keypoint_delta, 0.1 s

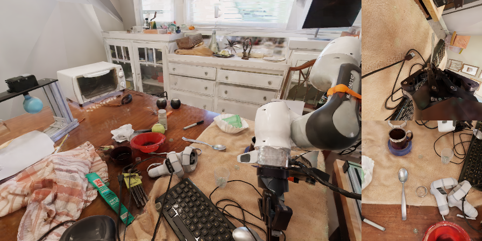R 214 461 209, -13 69 -72, -3 -72 -69, 5. Camera 512, -1 52 86, 100 1 0

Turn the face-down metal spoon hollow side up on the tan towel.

R508465498524535554521551554
